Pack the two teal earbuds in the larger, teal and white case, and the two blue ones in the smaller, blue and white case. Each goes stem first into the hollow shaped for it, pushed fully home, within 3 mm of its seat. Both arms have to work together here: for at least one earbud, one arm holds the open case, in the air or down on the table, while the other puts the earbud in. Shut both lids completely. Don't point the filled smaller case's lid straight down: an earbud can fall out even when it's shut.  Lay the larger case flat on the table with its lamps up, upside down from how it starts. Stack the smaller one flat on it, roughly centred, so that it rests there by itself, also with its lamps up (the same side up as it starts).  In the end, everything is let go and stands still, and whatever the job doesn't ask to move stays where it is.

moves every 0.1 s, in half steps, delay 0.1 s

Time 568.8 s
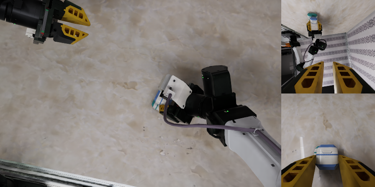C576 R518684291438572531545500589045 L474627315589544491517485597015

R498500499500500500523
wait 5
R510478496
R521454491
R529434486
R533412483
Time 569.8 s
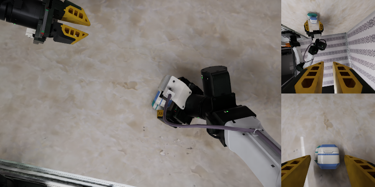C576 R518684290438573529545502589069 L474627315589544491517485597015

R534400486
R532400480
R522428479
R513454477497494503500
R504472480497492503500
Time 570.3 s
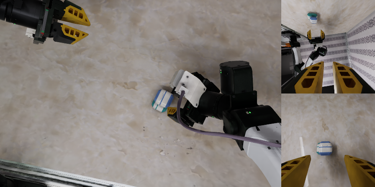C576 R524671289440573533547499588069 L474627315589544491517485597015

R502476484499494504500
R500472489500494504500
R500470494502494505500
R500470496504496506500
R499476497505496504500
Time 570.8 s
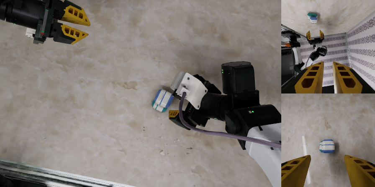C576 R524670287439574529545502589069 L474627315589544491517485597015

R499488497
hold
hold
hold
hold
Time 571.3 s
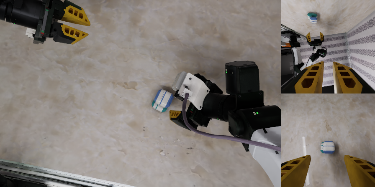C576 R524667287437572530544501590069 L474627315589544491517485597015

hold
hold
hold
hold
hold
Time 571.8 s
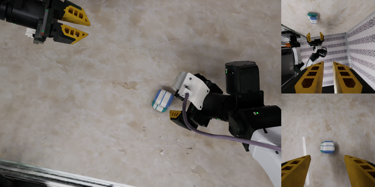C576 R524667287438572530544501590069 L474627315589544491517485597015

hold
hold
hold
hold
hold
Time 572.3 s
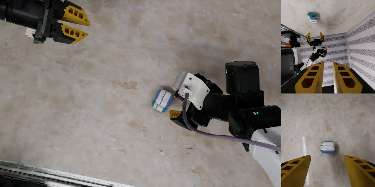C576 R524667287438572530544501590069 L474627315589544491517485597015

done
